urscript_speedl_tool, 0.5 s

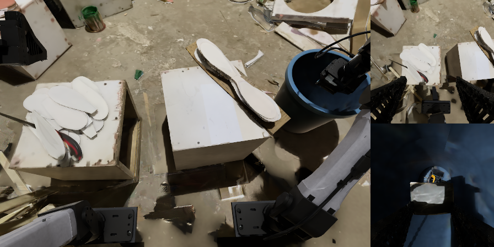R 556 582 414, 16 96 23, 70 6 -72, 68. L -276 238 220, -1 88 47, 100 -2 5, 94. Camera 545, 1 92 39, 100 -2 0

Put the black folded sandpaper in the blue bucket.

speedl(in_tool([-0.029, 0.008, 0.107, 0.00, 0.02, 0.00]), a=5) # right
rq_move(83) # right
speedl(in_tool([0.000, 0.000, 0.000, 0.00, 0.00, 0.00]), a=5) # left
rq_move(0) # left
